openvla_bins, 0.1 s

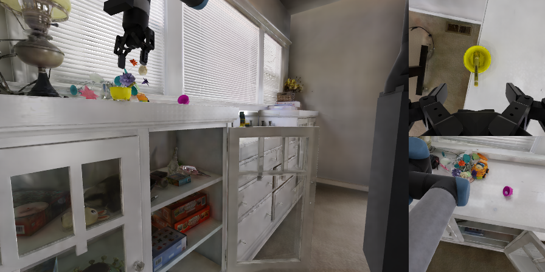R -220 -218 602, -7 100 -5, -89 -4 46, 85. Camera 352, 0 -99 -11

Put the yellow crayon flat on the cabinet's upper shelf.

127 139 127 128 130 128 255
